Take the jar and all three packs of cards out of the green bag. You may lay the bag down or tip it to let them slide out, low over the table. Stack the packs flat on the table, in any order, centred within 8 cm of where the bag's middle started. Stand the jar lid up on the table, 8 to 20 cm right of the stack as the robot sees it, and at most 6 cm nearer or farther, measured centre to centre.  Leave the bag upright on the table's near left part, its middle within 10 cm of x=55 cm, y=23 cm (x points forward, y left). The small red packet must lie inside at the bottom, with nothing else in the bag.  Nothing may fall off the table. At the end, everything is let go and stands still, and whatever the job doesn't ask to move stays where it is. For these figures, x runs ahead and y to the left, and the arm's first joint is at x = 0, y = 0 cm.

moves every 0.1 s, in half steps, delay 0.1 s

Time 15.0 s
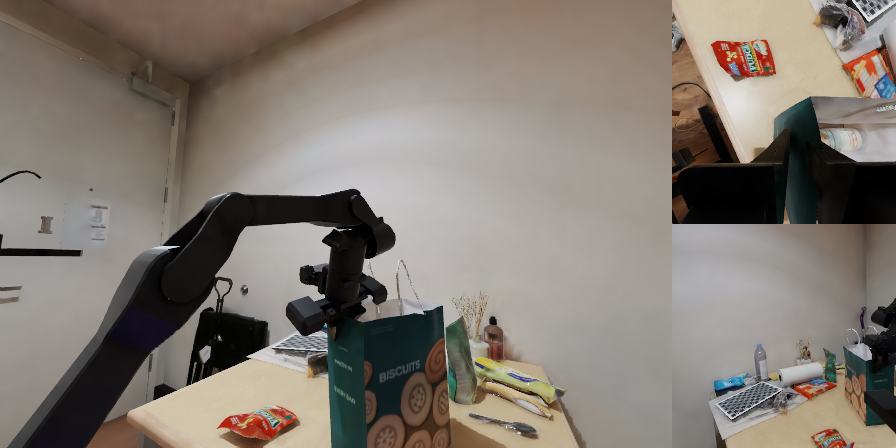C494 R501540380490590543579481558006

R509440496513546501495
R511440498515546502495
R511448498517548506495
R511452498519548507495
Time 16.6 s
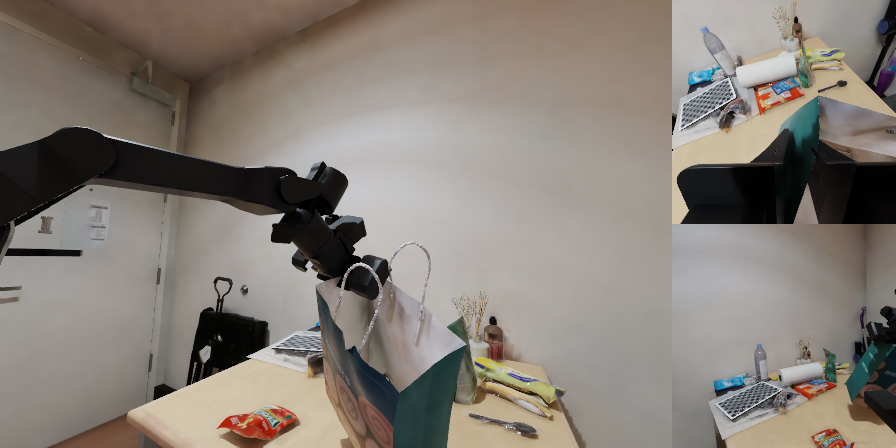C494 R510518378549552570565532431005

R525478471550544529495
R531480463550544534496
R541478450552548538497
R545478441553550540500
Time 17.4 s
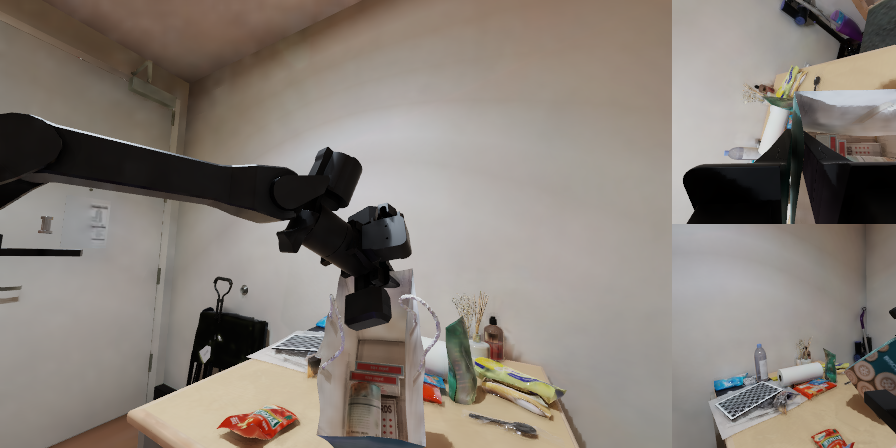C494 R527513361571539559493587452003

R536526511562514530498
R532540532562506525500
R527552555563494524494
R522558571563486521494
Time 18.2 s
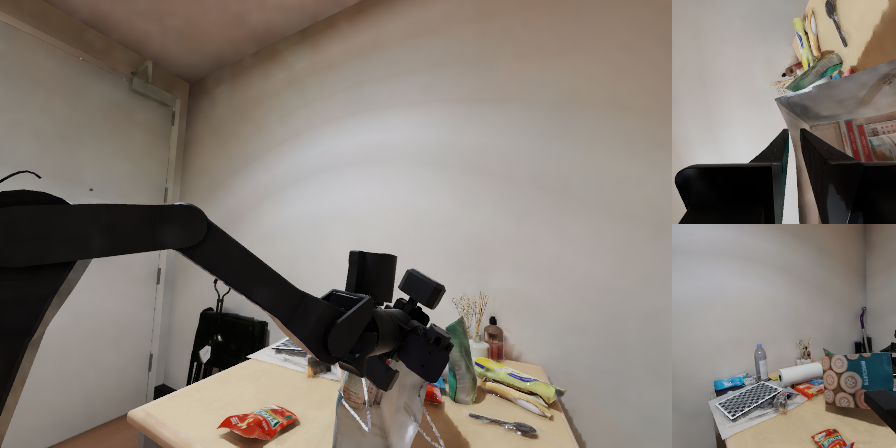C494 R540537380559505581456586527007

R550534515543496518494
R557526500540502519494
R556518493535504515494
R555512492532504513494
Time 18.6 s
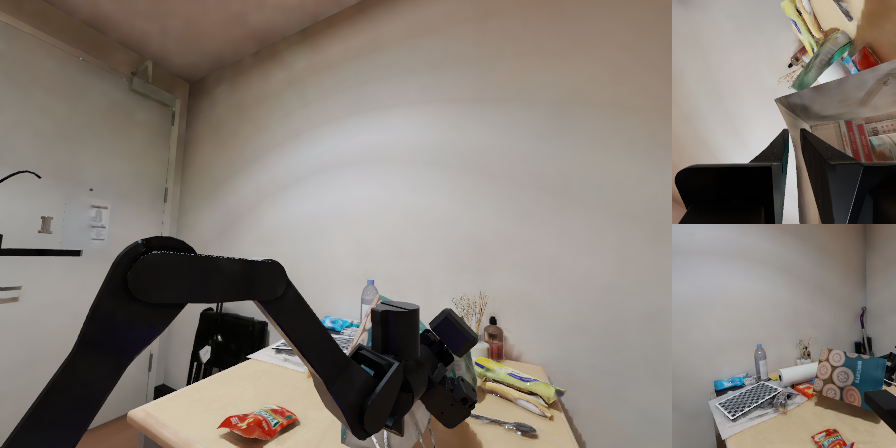C494 R550544380560494579448572546007

R546508498528500508494
R539506506525498506493
R527500513519498503493
R521500516515496502493
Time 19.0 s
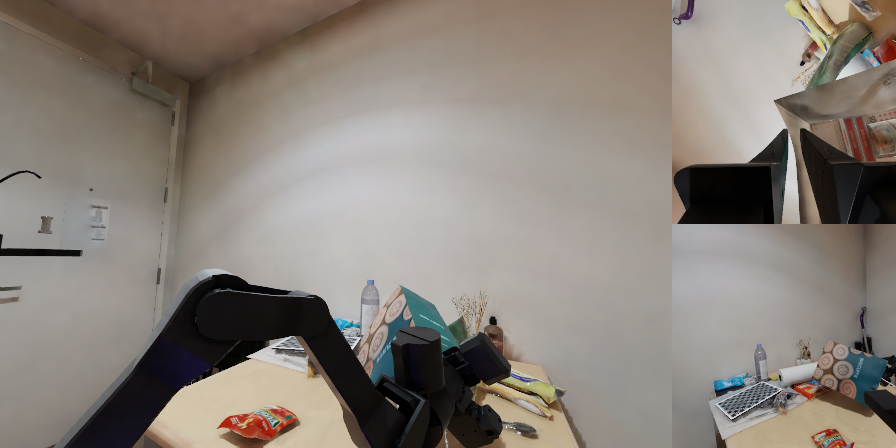C494 R559547380562484577445562557008

R518500513513496501493
R514500511512496503493
R511502505512498503493
R509502501510498504493
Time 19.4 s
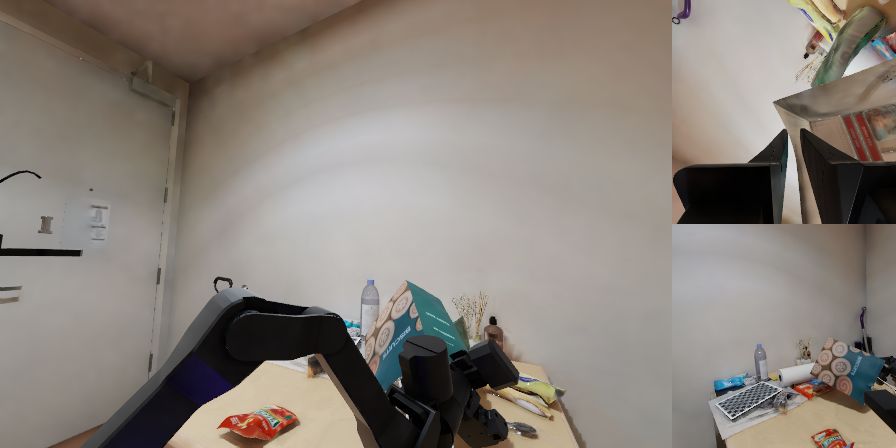C494 R562547382561478576444557561008

R506502499510498504493
R507502497510498504493
R506500499511498502493
R506502499510498504493
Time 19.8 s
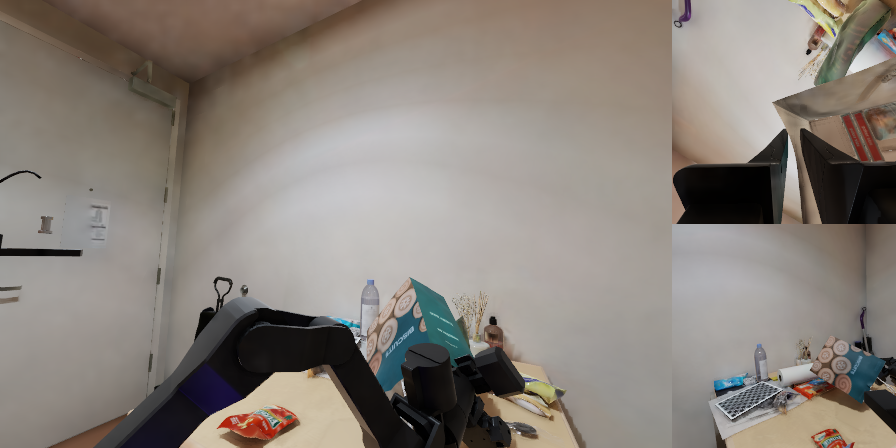C494 R563548381561475575443552563008

R504504498510498504493
R505504496510498504493
R500500500507498500493
R493500503507496497493
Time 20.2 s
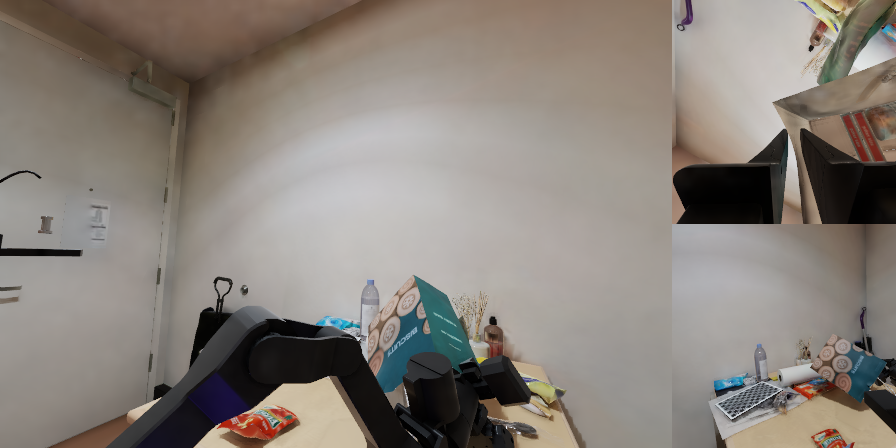C494 R564549381561472574442548566008

R479496508505496492493
R466494512506496487493
R455492514504496483493
R452490517503496481493
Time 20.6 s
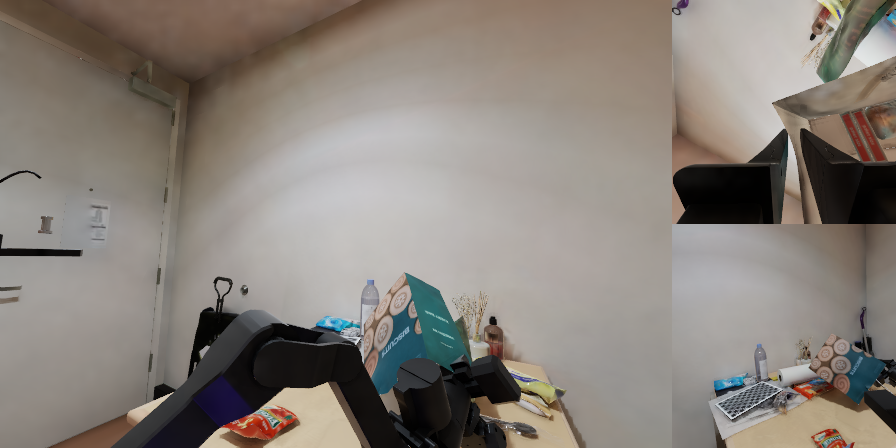C494 R558548382556464574445551566008

R461494513500496486493
R475496510501498491492
R488498504
R496500502
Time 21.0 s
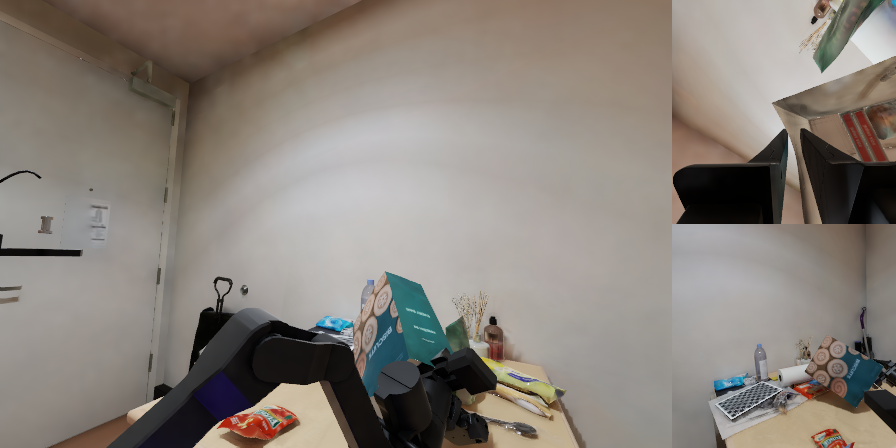C494 R552546384552459575449556566008

hold
hold
hold
hold
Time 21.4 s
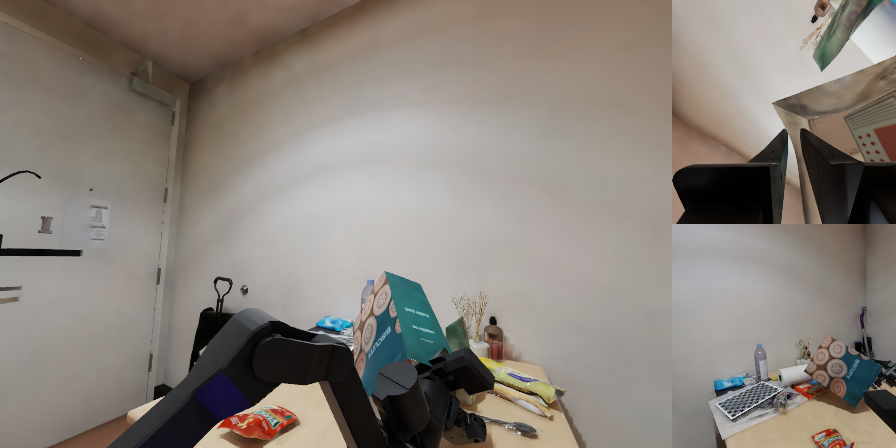C494 R552546384552459575449555566008

hold
hold
hold
hold
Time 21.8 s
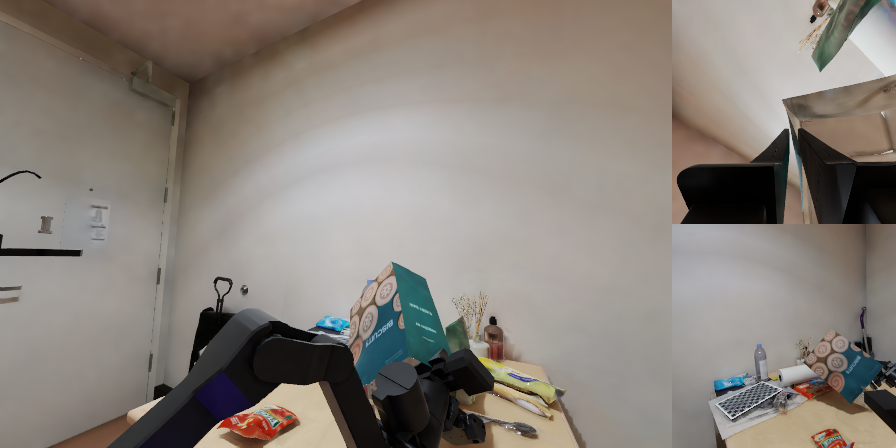C494 R552547385552459575448555566006

hold
hold
R498502506499500497495
R494504513496500495495
R487500527494500487495
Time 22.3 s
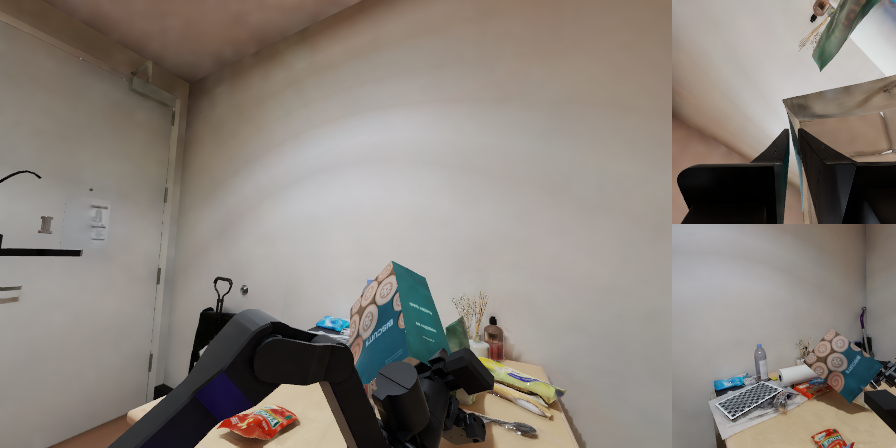C494 R552547386551458575450557565006

R482496536495500482495
R478492543496498481495
R479492544496500481495
R479494548496500481496
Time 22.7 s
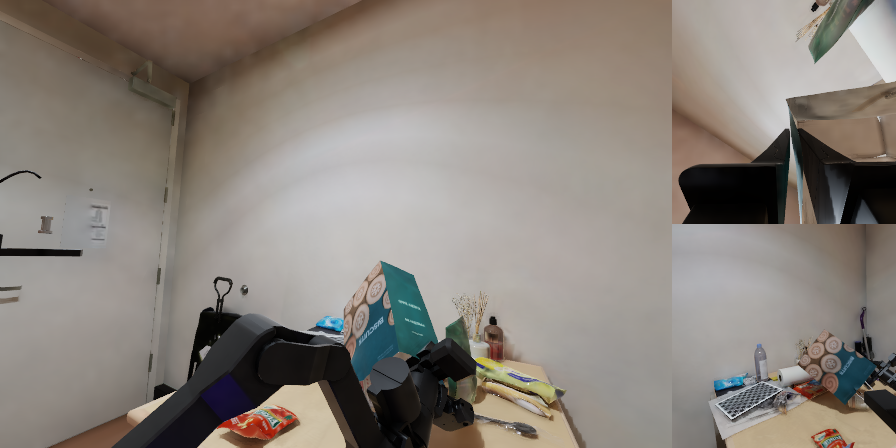C494 R548545393545455577456564563003

R478494550496498481500
R477496552497498482500
R476498553497498482500
R477498552499498483498
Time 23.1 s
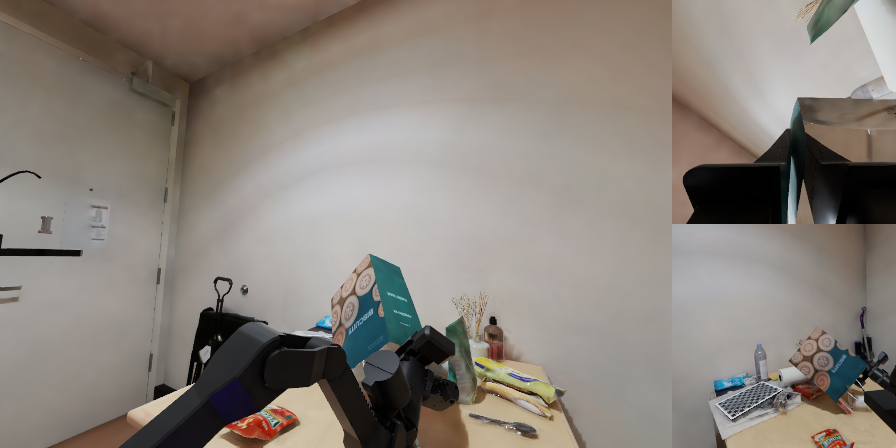C494 R543543404537450578464570562003

R478498550498498485498
R487502535499498490498
R492500521500498493498
R496502510
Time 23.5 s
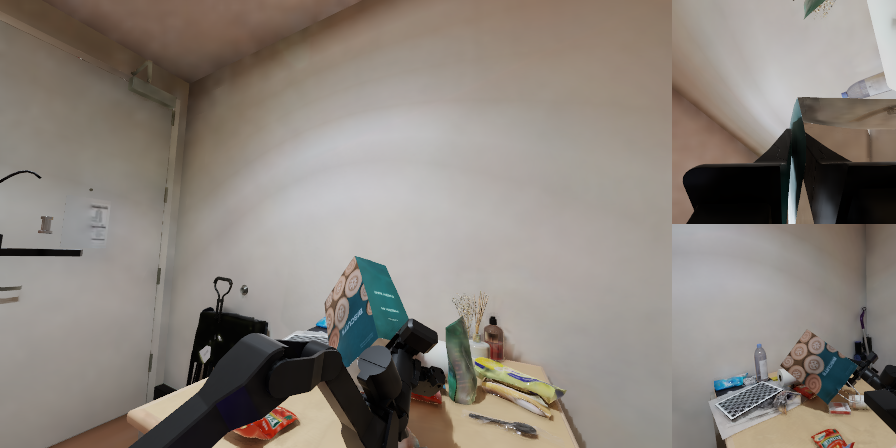C494 R540543411532447579469573561003

R498504503
R499504502
R499508502
R499506502
R501504503
hold
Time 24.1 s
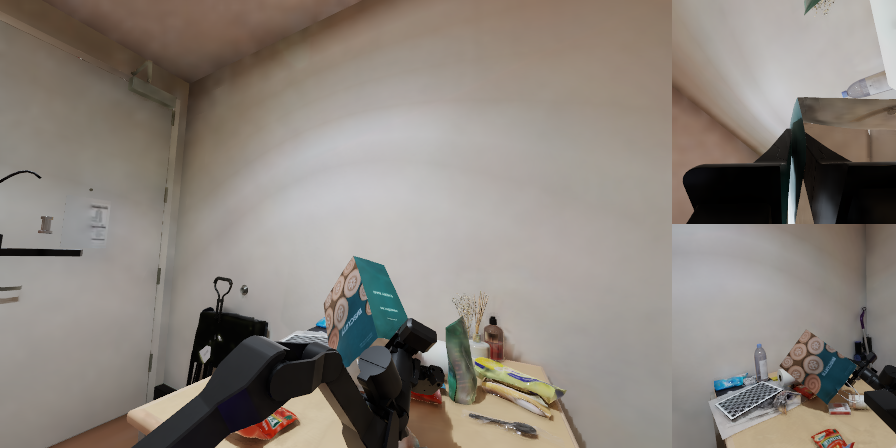C494 R540543411531447579470573561003

hold
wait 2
R497490501
R494478501
R485454505499498502498
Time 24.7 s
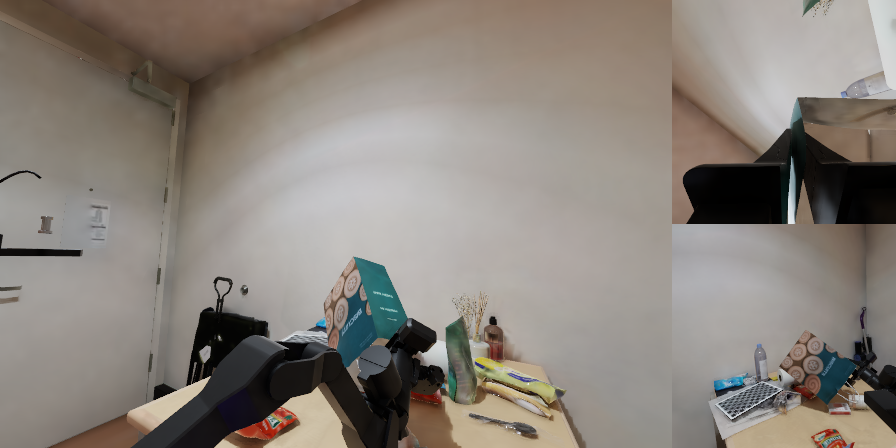C494 R540541412531448579469574560003

R479436503
R458446495494496513498
R438460486489494524498
R410486474484494537498
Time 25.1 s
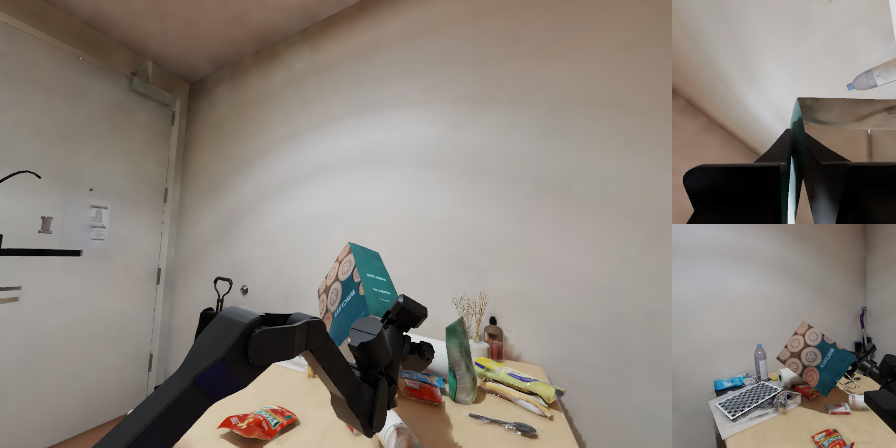C494 R530530410534456583460573556003

R390502464480494547498
R378516468478492550498
R376520478478492550498
R374528501479490548498
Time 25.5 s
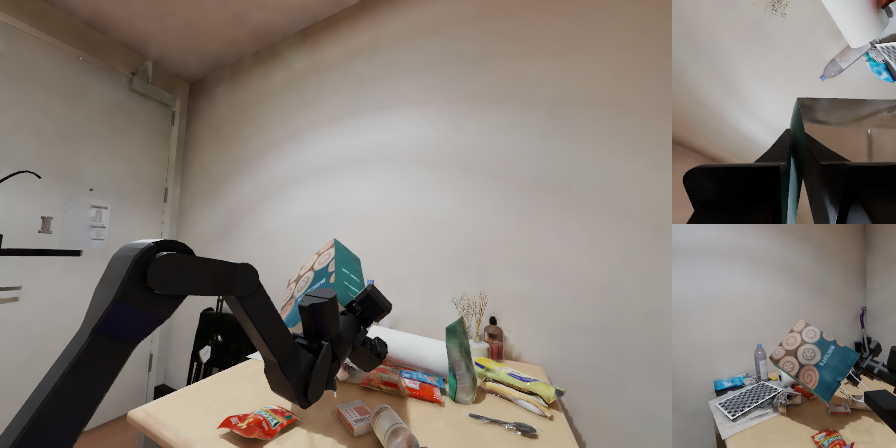C494 R509531405541478589437564544003

R374534515483490546498
R378542532482492543498
R383546539481492540498
R391552545478496538498
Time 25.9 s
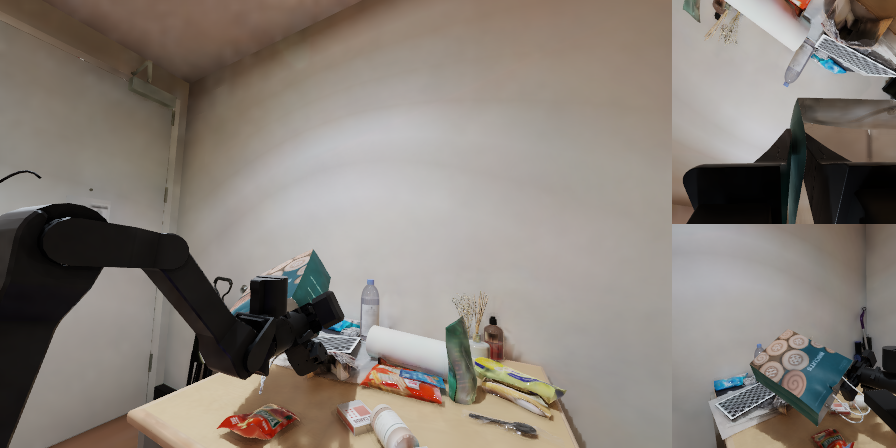C494 R481540411538506592417546531003

R401556544473498535498
R408558544470502528498
R414562542468504525498
R420564540468504520498
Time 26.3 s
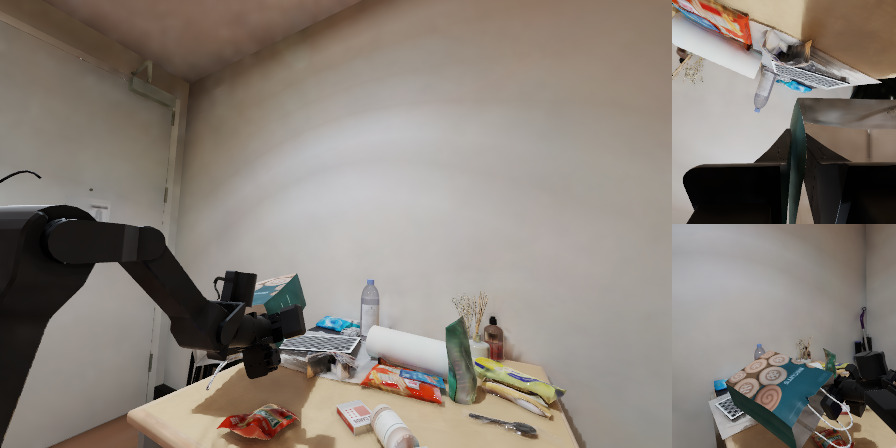C494 R465551419536529589410536525003

R430562536471504515498
R444562528476506511498
R452558524481506507498
R466558516485506505498
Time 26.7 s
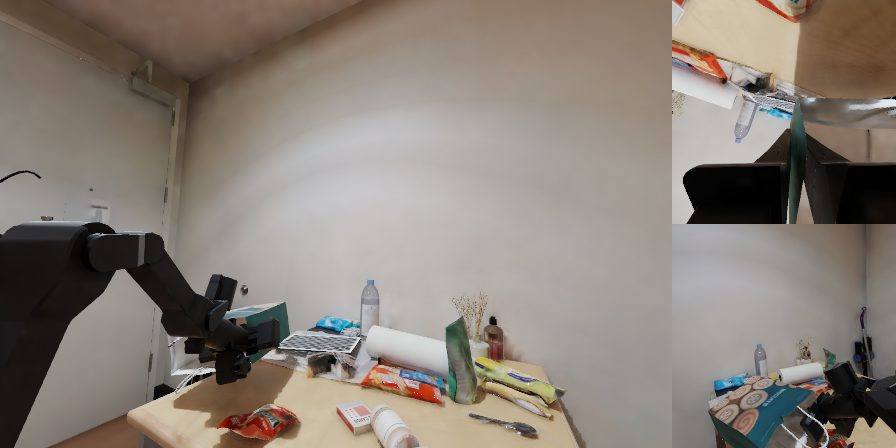C494 R453564425536547580408533522003

R475556510489504502498
R483556504492502502498
R486558503494502501498
R486558503494502501498
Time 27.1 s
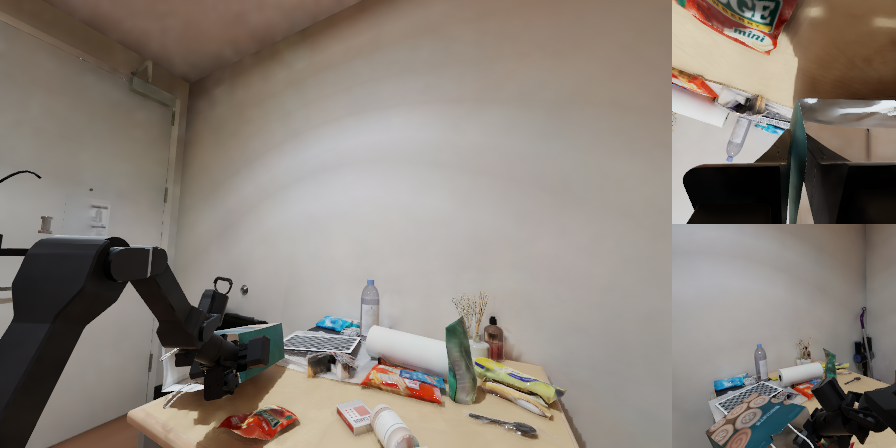C494 R449575426537553576408533521003

R485558502493504500498
R485558502493504500498
R488554504494502501498
R492540502
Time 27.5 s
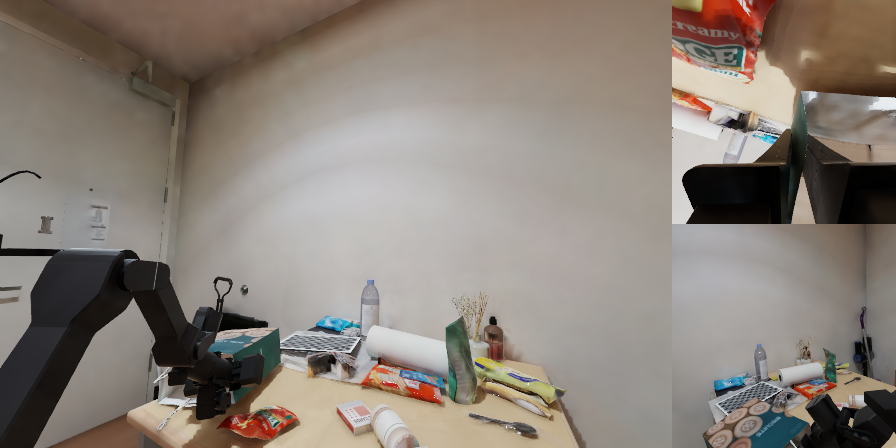C494 R446585427538555574408533523004

R494530498496500500497
R498520496
R501512498
R502510497
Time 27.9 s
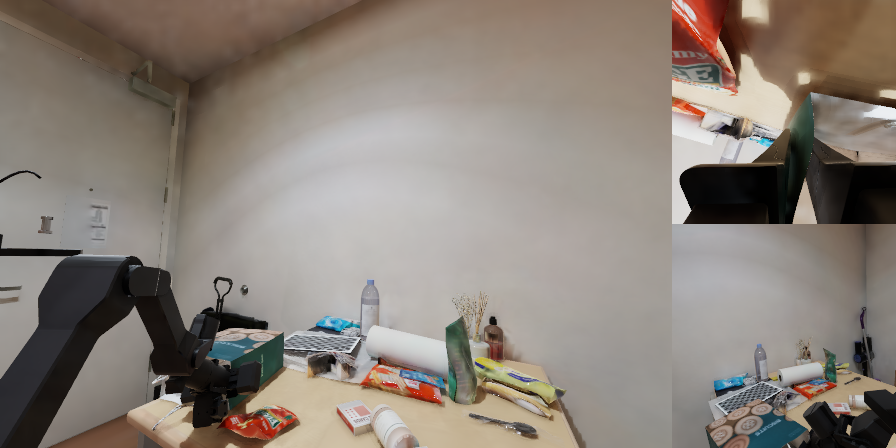C494 R445587427538556574408532522005

R502510494
R502510494
R503508495
R502508497
R501506498
R501504498
R501504498
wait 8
R502504497498502499514
R505504496
R510504492498502499517
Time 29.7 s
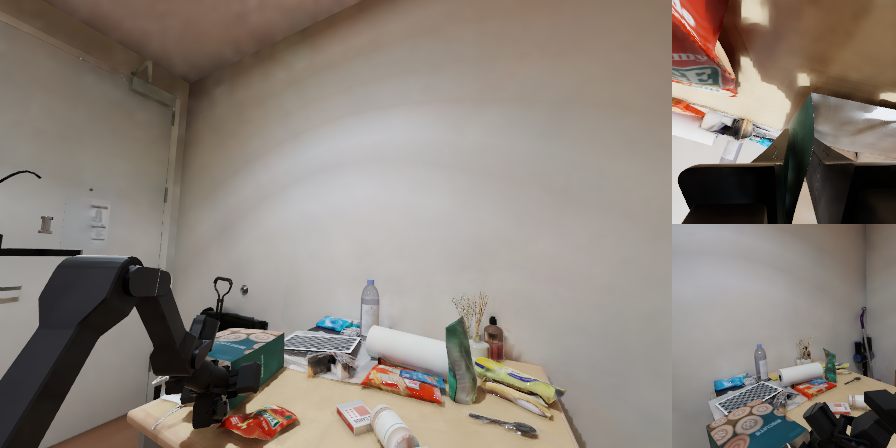C494 R446591425540559571409536522021

R509494494
R506486490505502503517
R505488482503502502516
R496484462503500502514
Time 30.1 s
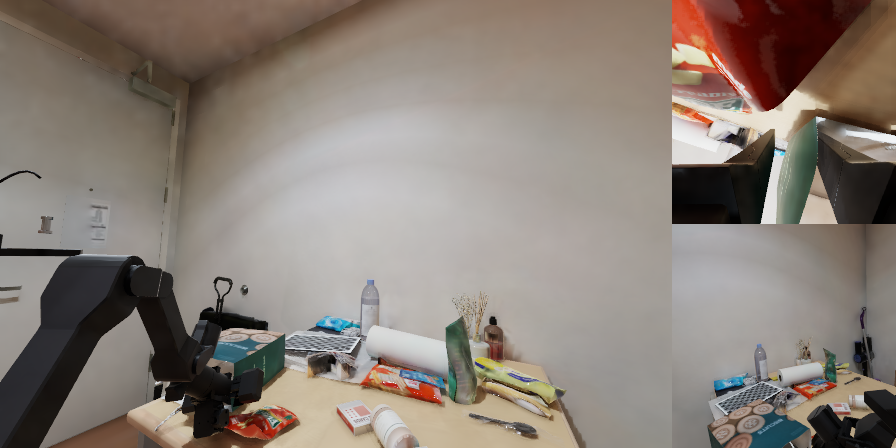C494 R448591422540559570409535523040

R489478446503498502506
R499464442497496505514
R513450449491496511509
R532446461479484503508
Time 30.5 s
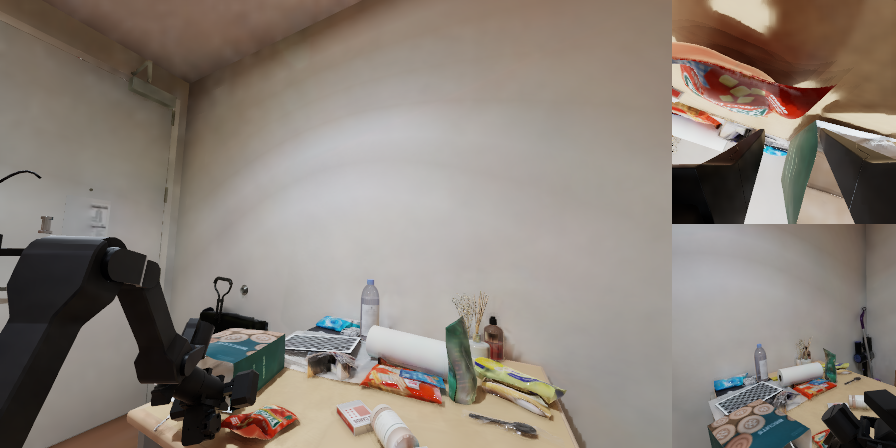C494 R449585410538562568408534520056

R542448467470472495500
R529464466472452473500
R516480460479438458500
R509494456483432452493
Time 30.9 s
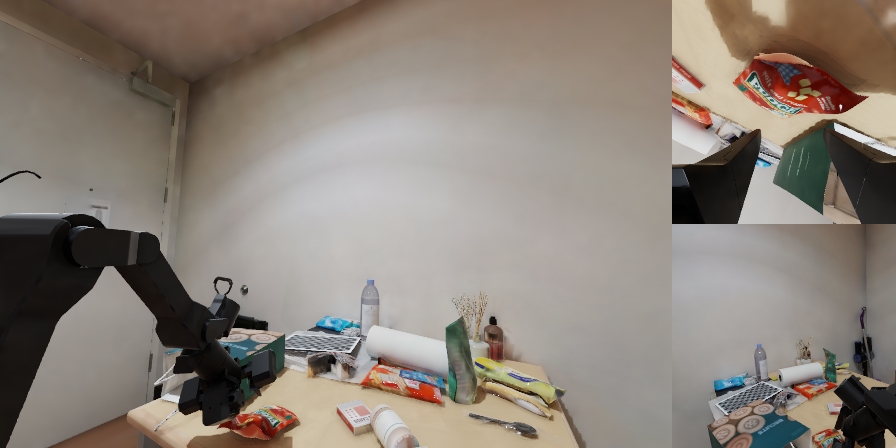C494 R455580401527571565417551479055

R512492458486432451493
R511494457487432449493
R511492457489432450500
R510492459491436451493
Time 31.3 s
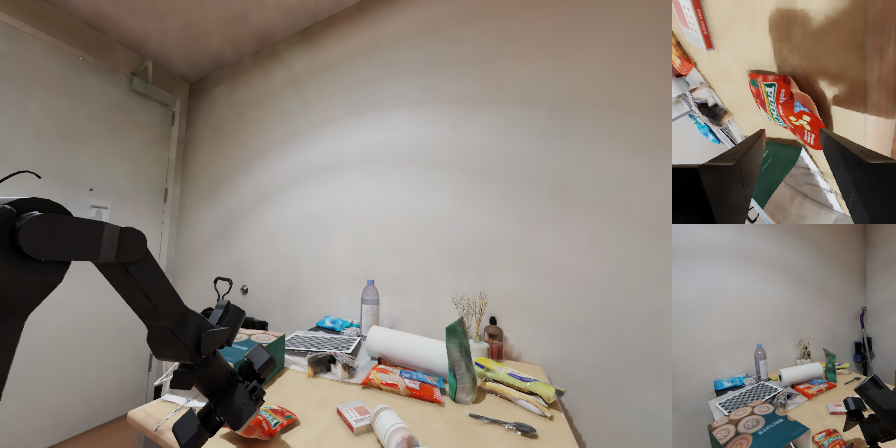C494 R457581392520571568451567444042

R507492462492438452500
R504492474496454465500
R504490483500470478500
R500490496503486492500
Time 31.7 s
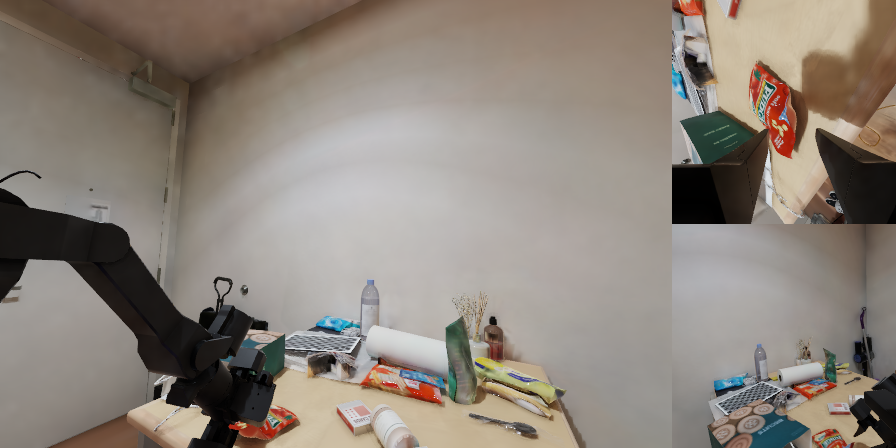C494 R458581386513570570489571431042

R499490502504496498500
R497490505
R498490506
R498490506
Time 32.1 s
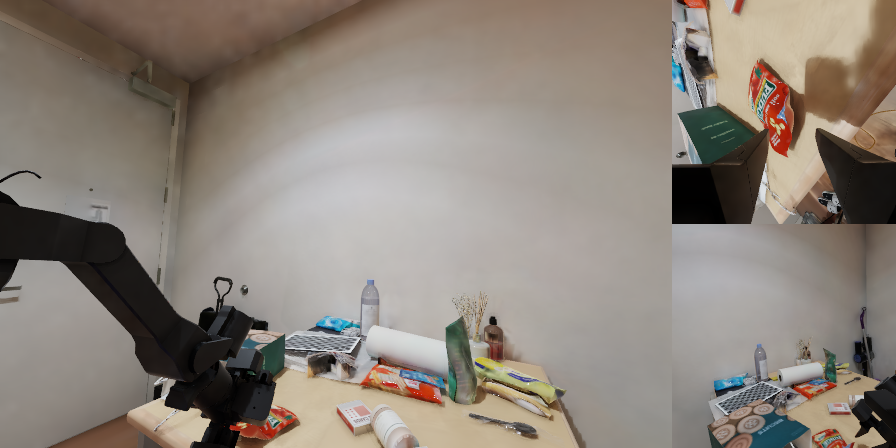C494 R458581385513570570492571430042

R498490506
R500492504
R499496502
hold
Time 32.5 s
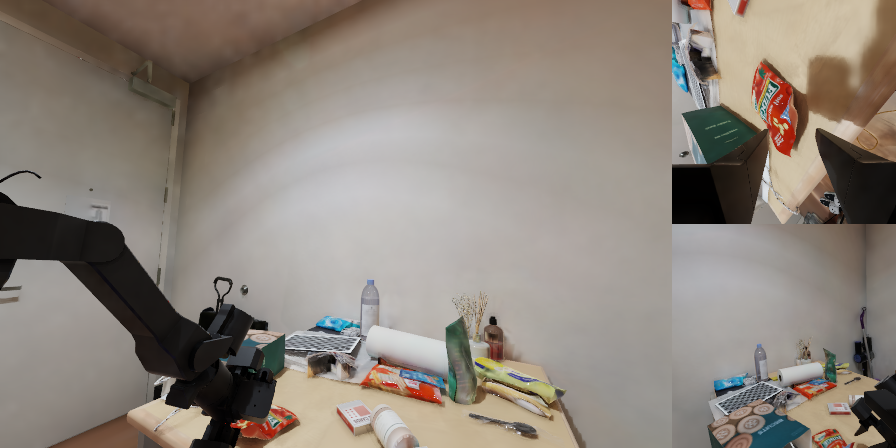C494 R458580386513569571492572431042

hold
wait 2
R501510513
R502522523
R506528532500498500494
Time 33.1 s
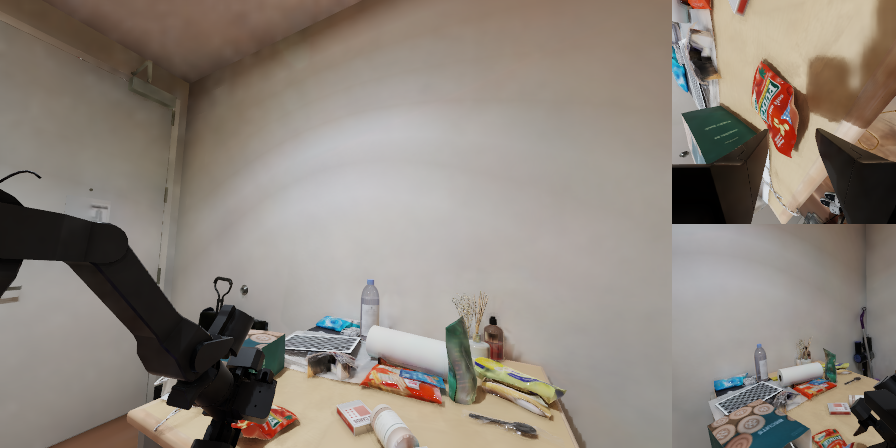C494 R459582388513569571492572431042

R506534535500498500494
R507532533
R506528528
R504518519
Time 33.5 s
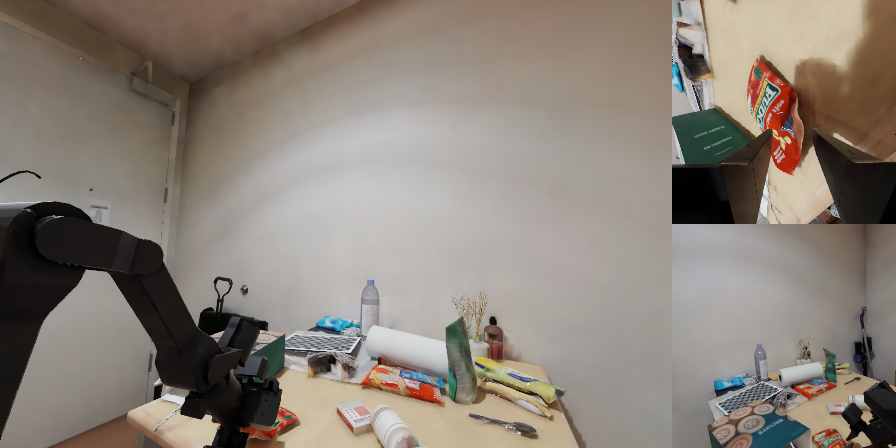C494 R460588394512569571492572431036

R504510512
R501504506500500500465
R501502503500500500465
R501500503500500500480
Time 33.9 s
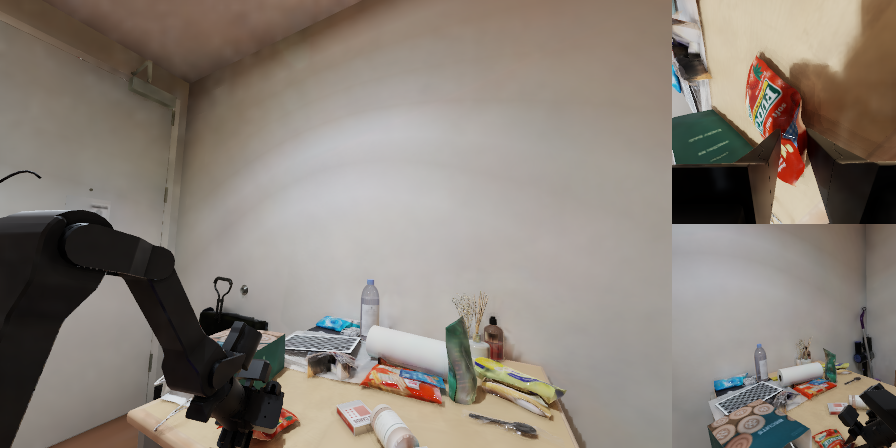C494 R460589396512569572492573432015

R500504500500500500486
R498502499500500500486
R499504497498500499486
R499494494
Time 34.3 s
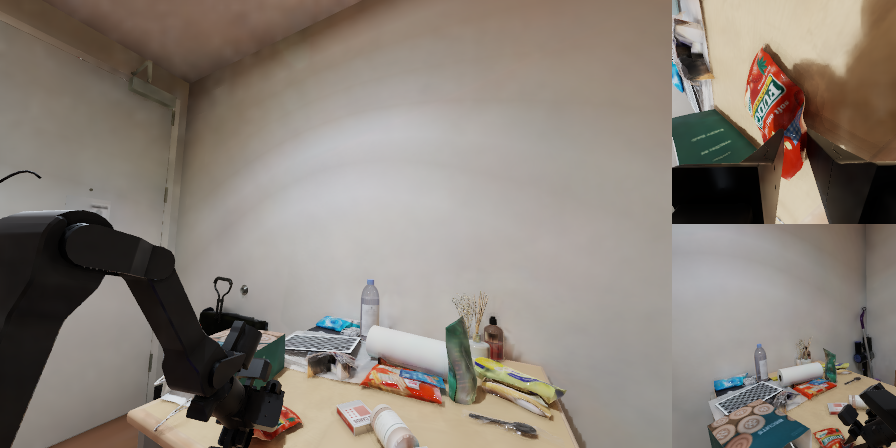C494 R460589396512568572492573432015

R496482491
R493466481
R492450476500498500490
R493456481
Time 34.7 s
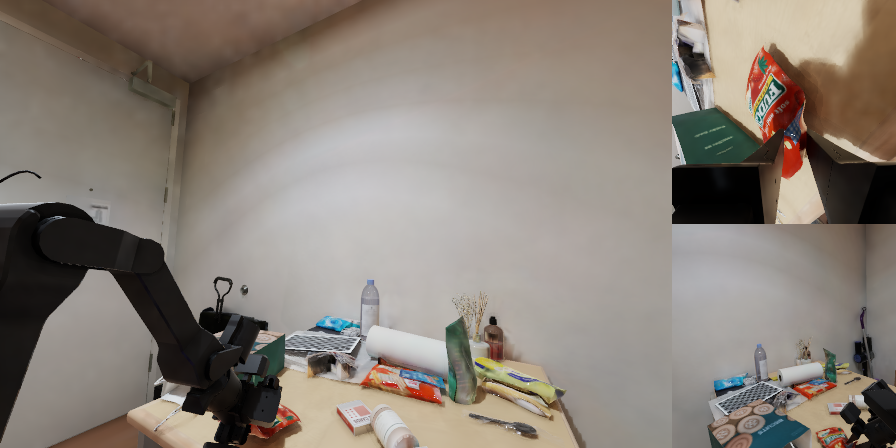C494 R459584392512569571493572431015

R494470487
R499486494
R498494499
R499496502
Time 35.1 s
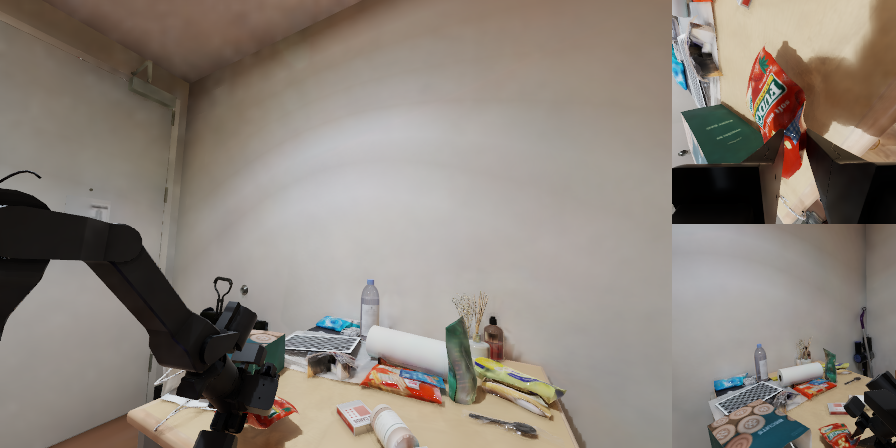C494 R458580391511570571493572431014

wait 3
R489498488503488499490
R478500474503478499490
R454500457505462496490
R436502448506450494490
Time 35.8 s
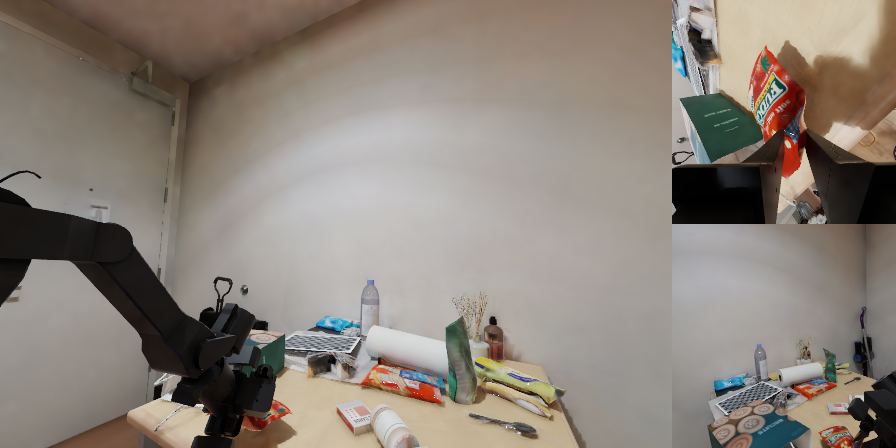C494 R454580386502568573503573432014

R416502473505456496490
R404500503506468499490
R397500525503480499490
R394500532502484501490
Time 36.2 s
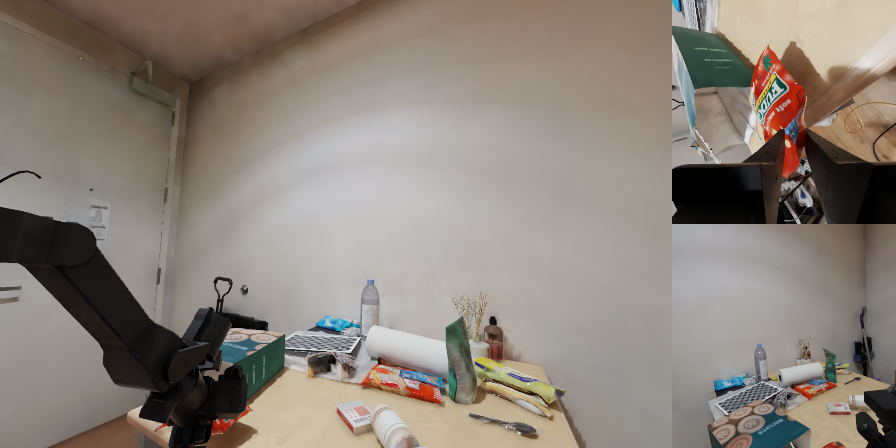C494 R435580384484565574522576438014

R417498545502486501490
R441500552502486501490
R481500564503486499490
R510502570504486498490
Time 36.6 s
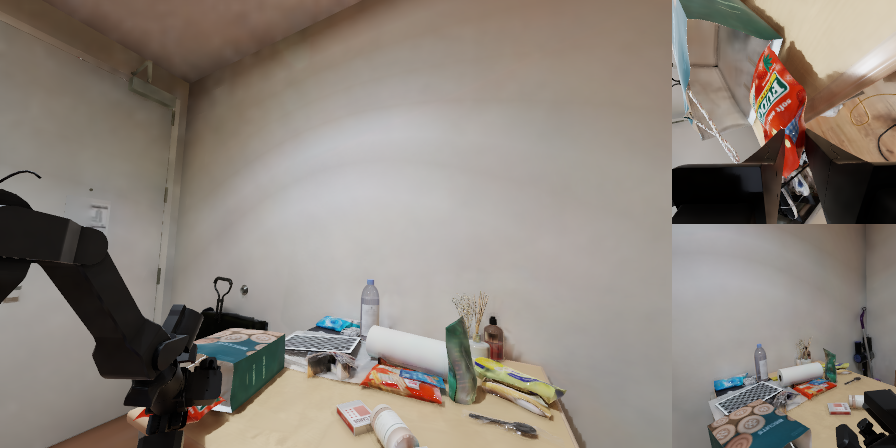C494 R423581393476565572527576441013

R523504572504488498490
R522508566504490498490
R516514560506494499490
R516520557506496499490
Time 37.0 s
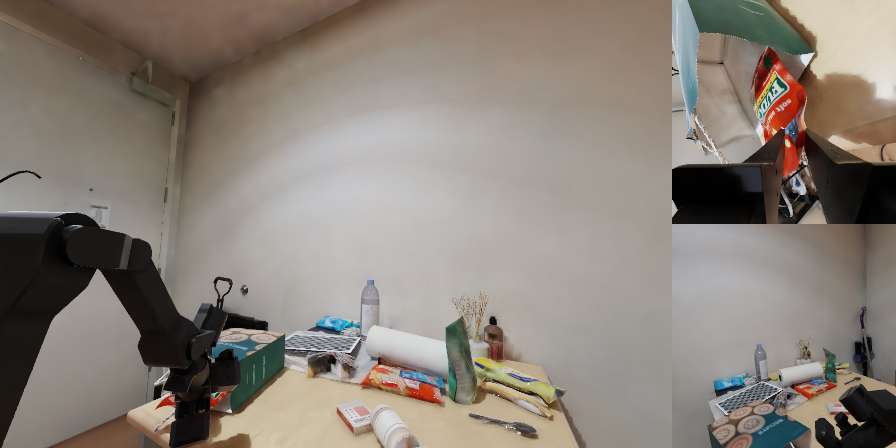C494 R427583407472563572532577445013

R515518555506498499490
R513516554506498499490
R510510540
R507506526503498499490
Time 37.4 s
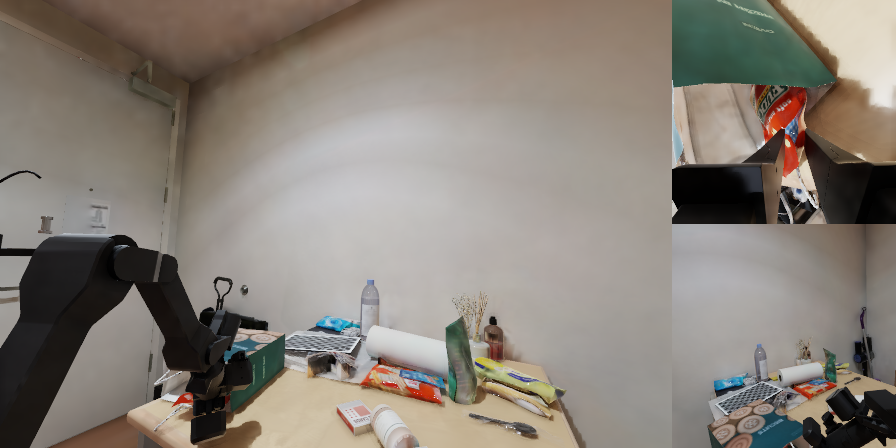C494 R430587417471561574533579448013

R501504513503500499506
R501502506
R500504500500500500516
R501506498500500500516
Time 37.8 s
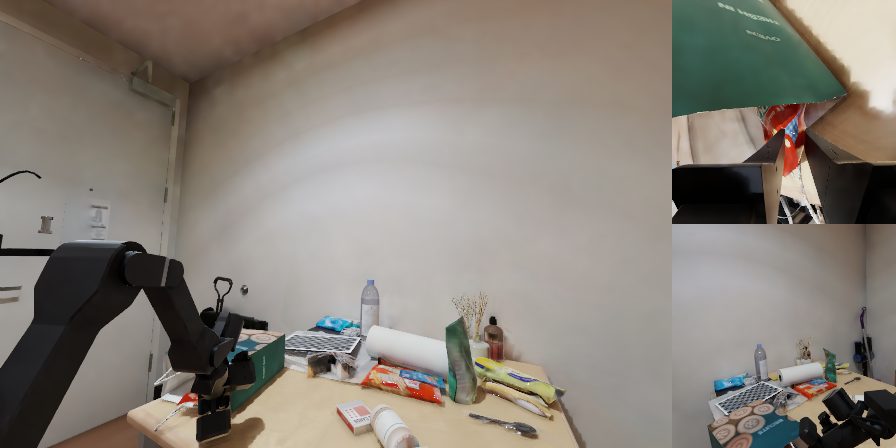C494 R430587418471560574533579449025

R506494487500502500516
R512484474
R511466467507506504500
R511458467515510507500
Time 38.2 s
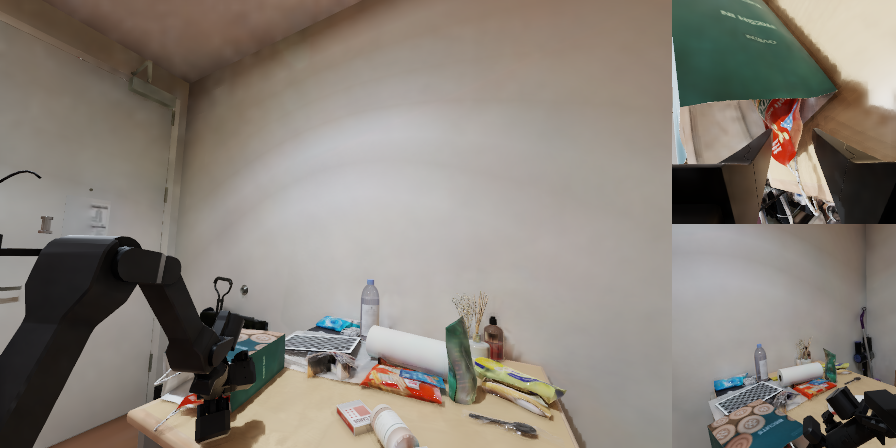C494 R432584414472559576532580449035

R501452484533512519500
R493446503550514529500
R489444510557512536500
R486446510558508539500
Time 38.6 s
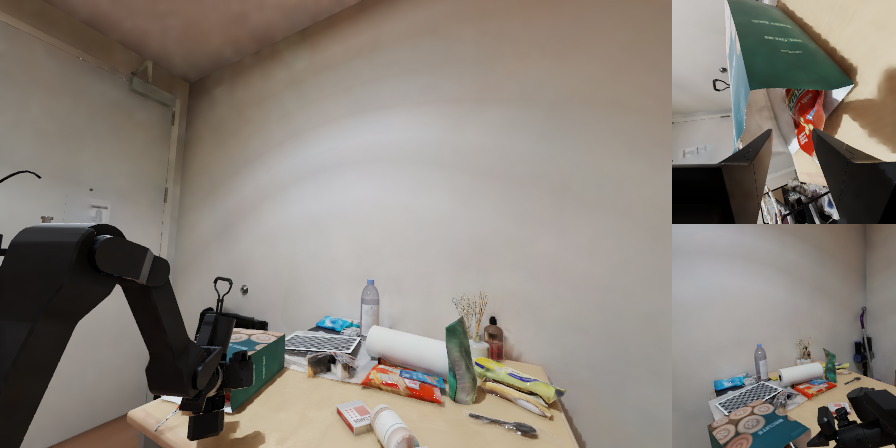C494 R431574413473529592513596473035

R490462508543502530495
R495474504528500520495
R499488502512500507500
hold
